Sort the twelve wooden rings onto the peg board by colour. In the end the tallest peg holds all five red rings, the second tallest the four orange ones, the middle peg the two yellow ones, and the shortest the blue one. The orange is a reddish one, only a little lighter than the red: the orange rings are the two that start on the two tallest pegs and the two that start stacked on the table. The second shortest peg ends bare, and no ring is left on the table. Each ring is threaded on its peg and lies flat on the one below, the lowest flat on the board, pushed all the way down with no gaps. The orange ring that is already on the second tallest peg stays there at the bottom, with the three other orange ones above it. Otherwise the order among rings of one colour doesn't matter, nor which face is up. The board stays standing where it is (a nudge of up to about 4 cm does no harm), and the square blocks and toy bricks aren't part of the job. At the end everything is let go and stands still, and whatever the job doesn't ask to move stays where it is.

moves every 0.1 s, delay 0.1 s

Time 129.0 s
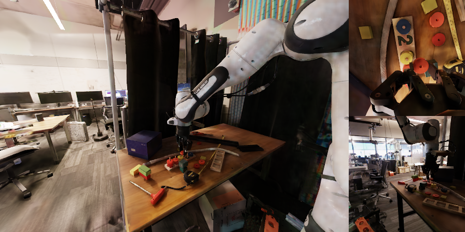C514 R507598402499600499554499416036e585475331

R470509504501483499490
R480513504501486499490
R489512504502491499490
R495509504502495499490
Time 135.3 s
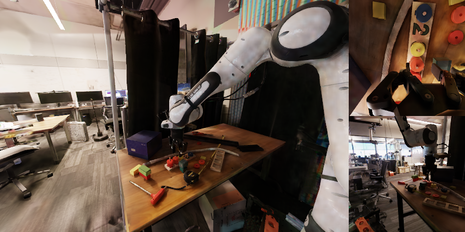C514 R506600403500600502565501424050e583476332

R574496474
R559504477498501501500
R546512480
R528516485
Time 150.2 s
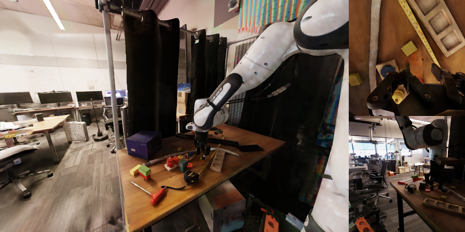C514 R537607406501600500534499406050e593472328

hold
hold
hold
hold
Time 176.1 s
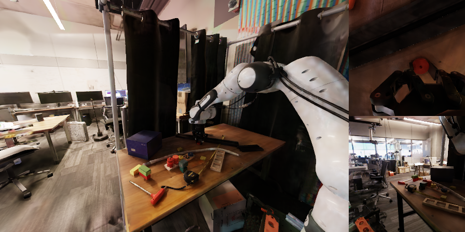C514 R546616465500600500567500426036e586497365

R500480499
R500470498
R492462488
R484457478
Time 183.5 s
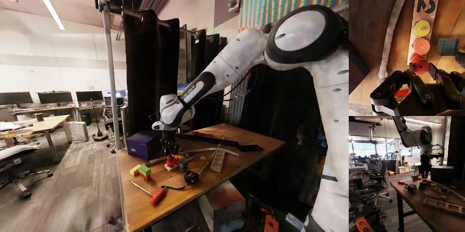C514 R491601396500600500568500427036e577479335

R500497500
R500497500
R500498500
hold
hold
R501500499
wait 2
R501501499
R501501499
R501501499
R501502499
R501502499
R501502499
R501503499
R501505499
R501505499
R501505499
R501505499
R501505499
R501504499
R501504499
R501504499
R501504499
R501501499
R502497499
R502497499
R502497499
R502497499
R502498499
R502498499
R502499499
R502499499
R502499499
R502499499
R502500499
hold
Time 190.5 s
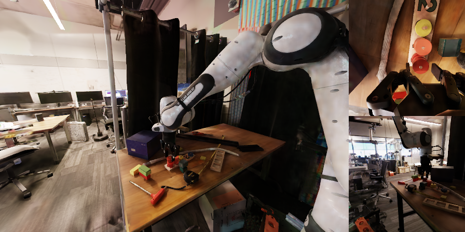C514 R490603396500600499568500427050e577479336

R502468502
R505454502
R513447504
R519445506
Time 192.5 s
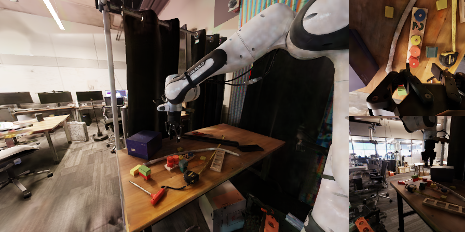C514 R498578402500600500568500427050e586473328

R499502500
R499502500
R499502500
R499502500
R499502500
R499502500
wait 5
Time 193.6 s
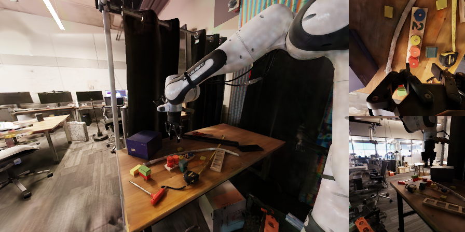C514 R498578402501600499568499427050e586474329

hold
hold
hold
hold
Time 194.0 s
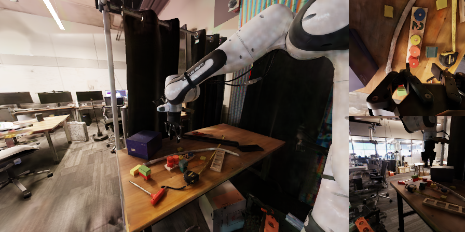C514 R498578402501600499568499427050e586474329

hold
hold
hold
hold
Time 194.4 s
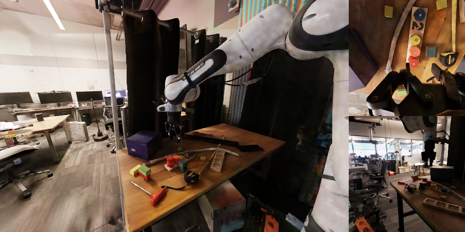C514 R498578402501600499568499427050e586474329

hold
hold
hold
hold
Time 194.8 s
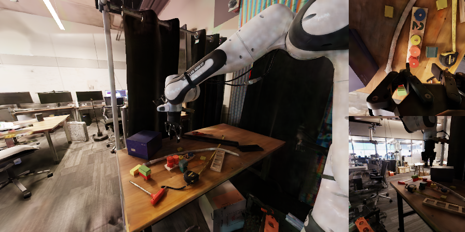C514 R498578402501600499568499427050e586474329

done
